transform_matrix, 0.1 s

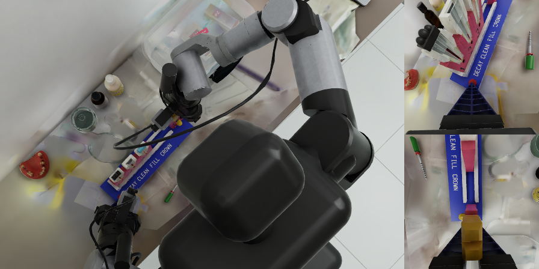R 338 -111 48, -2 26 -96, 100 7 0, 18. L 275 170 28, 51 -43 -74, -83 -46 -30, 0. Camera 55 67 1439, 14 -13 -98, -69 -72 0
right matrix: -0.070 0.997 -0.019 0.338 0.962 0.072 0.262 -0.111 0.262 0.000 -0.965 0.048; gripper: 0.018
left matrix: 0.211 -0.835 0.509 0.275 -0.775 -0.460 -0.433 0.170 0.595 -0.303 -0.744 0.028; gripper: 0.000

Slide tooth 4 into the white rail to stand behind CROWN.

right matrix: -0.078 0.997 -0.021 0.339 0.962 0.081 0.262 -0.110 0.263 0.000 -0.965 0.047; gripper: 0.033
left matrix: 0.211 -0.834 0.510 0.275 -0.775 -0.460 -0.432 0.170 0.595 -0.304 -0.744 0.028
